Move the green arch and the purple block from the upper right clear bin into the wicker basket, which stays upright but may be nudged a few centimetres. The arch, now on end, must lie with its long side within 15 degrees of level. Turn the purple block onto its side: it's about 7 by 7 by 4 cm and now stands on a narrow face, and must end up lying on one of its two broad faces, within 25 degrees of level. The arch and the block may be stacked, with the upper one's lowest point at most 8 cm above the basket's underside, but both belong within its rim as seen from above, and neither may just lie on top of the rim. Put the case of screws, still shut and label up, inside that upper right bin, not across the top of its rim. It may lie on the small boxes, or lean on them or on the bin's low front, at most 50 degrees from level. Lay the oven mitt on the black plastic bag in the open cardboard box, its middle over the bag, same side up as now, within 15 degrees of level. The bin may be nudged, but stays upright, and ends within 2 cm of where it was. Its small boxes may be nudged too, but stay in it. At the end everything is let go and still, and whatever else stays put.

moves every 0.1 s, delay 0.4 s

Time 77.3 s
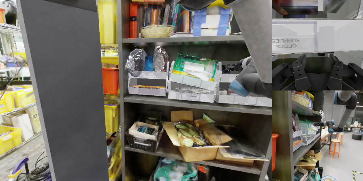C515 R641520445522521595403500522052

R497500498502497500500
R498500498501497500500
R498500498501497500500
R498500498501498500500
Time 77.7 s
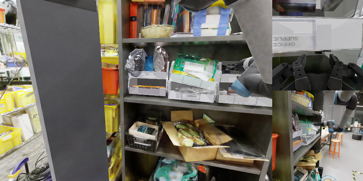C515 R640519445518519597402500518052

R499498498502498499500
R498496498
R498494498
R499495498
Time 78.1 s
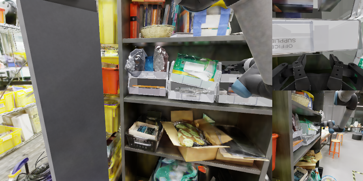C515 R639519445514517598401499514052

R501496498
R502498499
R502498499
R502497499
